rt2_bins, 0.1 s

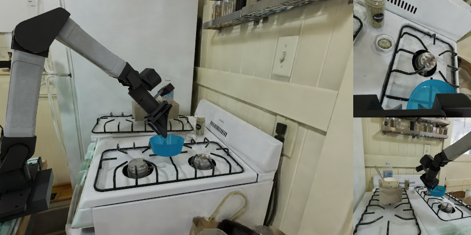R 422 36 91, 61 -30 -73, -1 -93 37, 29. Camera 175 -539 367, 44 84 -31, 89 -45 4

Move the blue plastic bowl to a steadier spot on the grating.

0 128 128 127 127 129 129 152
